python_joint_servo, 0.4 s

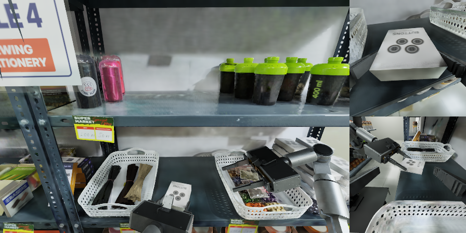R joints 153 -79 -73 -54 72 121 -69, 549 -189 144, -4 95 -31, 100 4 1, 92. L joints -83 -120 159 -109 57 75 -27, 544 0 46, 86 -29 -42, -32 -95 0, 87. Torso joints 521. Base. Camera 129 0 516, 94 0 -33, 0 -100 -1
right.servo_j([2.671, -1.372, -1.269, -0.945, 1.259, 2.103, -1.212])
right.gripper.move(0.092)
left.servo_j([-1.448, -2.086, 2.775, -1.905, 0.993, 1.313, -0.472])
left.gripper.move(0.087)
torso.move(0.521)
base.move(0.000, 0.000, 0.000)

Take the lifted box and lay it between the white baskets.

left.servo_j([-1.418, -2.091, 2.760, -1.898, 1.006, 1.277, -0.463])
left.gripper.move(0.047)
